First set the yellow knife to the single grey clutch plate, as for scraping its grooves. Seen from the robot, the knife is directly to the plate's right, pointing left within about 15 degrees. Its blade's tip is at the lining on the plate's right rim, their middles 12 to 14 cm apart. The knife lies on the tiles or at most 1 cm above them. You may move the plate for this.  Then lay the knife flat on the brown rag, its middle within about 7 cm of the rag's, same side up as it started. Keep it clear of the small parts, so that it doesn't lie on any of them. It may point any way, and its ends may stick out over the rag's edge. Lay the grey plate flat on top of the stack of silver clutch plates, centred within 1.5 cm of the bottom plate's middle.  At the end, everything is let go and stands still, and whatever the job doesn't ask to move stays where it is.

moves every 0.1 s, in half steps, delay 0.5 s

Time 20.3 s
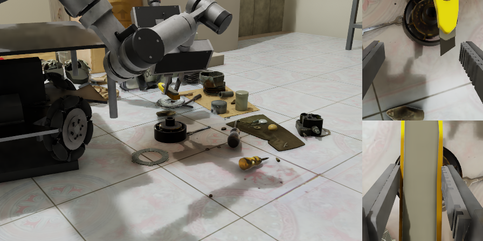C522 R491583517480583552593500536026e474538418 L487568548518587454407500464049e411522610

R497510473
R497510473
R497512473
R497512473
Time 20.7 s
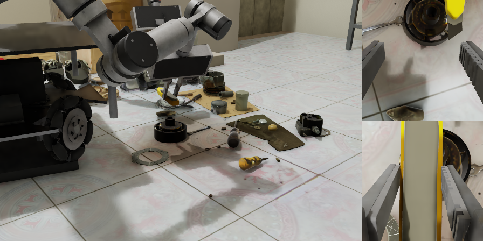C522 R490585512480583552593500536026e472539413 L487568548518587454407500464049e411522610

R497510473
R498510475
R498512475
R498512475
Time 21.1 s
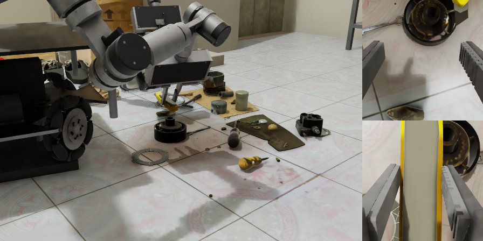C522 R490587506480583552593500536026e470539408 L487568548518587454407500464049e411522610

R497510473
R497510473
R497512473
R497512473
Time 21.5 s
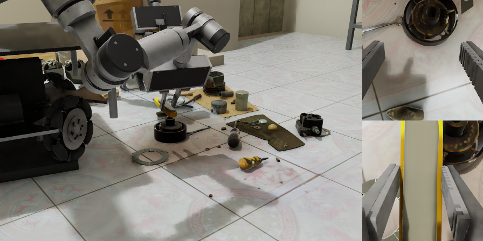C522 R489590501480583552593500536026e468539403 L487568548518587454407500464049e411522610

R496510476
R495510474
R497512473
R499512475
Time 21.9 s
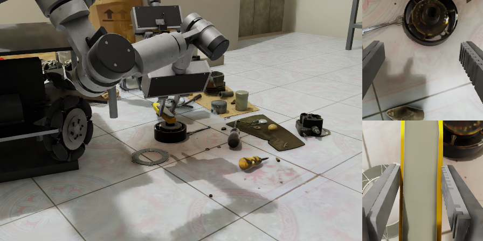C522 R488592495480583552593500536026e465538398 L487568548518587454407500464049e411522610

R498510475
R495510474
R498510475
R497512473
